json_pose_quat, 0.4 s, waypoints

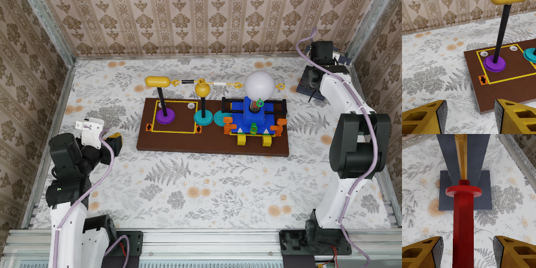R 490 -365 145, 55 -30 -78, -45 -89 2, 43. L 265 288 201, 88 -24 -42, -26 -96 0, 40. Camera -171 2 959, 50 3 -87, 0 -100 -3
{"right": {"position": [0.490, -0.365, 0.145], "rotation": [0.088, 0.918, -0.215, 0.320], "gripper": 0.043}, "left": {"position": [0.265, 0.288, 0.201], "rotation": [0.071, 0.835, -0.113, 0.534], "gripper": 0.040}}

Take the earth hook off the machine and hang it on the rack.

{"right": {"position": [0.438, -0.340, 0.232], "rotation": [0.087, 0.914, -0.219, 0.330], "gripper": 0.044}, "left": {"rotation": [0.071, 0.835, -0.113, 0.533]}}
